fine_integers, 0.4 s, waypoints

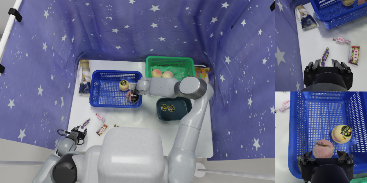R 488 -1 75, 13 25 -96, 99 -1 13, 89. L 239 320 64, 55 -2 -83, -30 -94 -17, 42. Camera 29 -48 1416, 34 1 -94, 5 -100 1
48808,-126,7504,-21354,-21423,-4123,8874,23914,32024,6433,-28842,5247,-8773,4241

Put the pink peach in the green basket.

48973,914,3333,-21331,-21448,-4016,8841,23932,32053,6448,-28832,5261,-8789,4185
